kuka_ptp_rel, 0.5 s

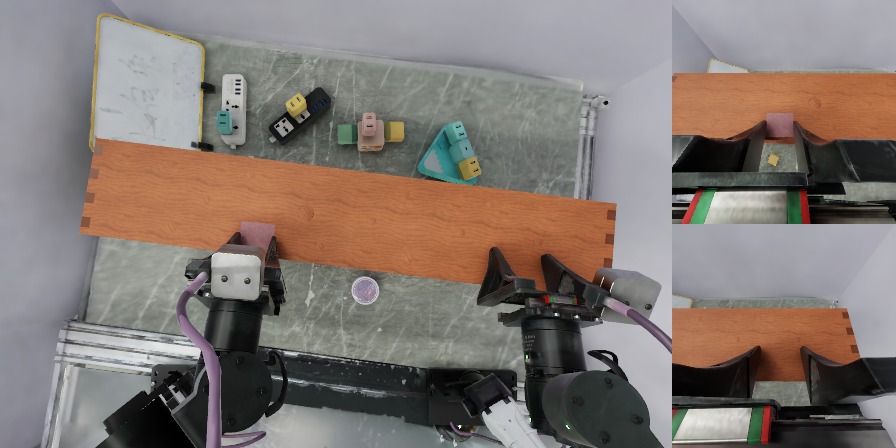R joints 30 61 83 -45 32 13, 292 -237 387, 94 -9 -34, -9 -100 0, 66. L joints -51 78 95 -46 -43 -18, 305 109 389, 93 -5 -36, -7 -100 -5, 44. Camera 298 8 853, 7 -1 -100, 2 -100 1

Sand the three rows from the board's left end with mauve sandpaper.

R: GRIP(66.4)
L: PTP_REL {A1 8.38, A2 -5.82, A3 -4.86, A4 1.83, A5 7.34, A6 4.71}
L: GRIP(28.7)
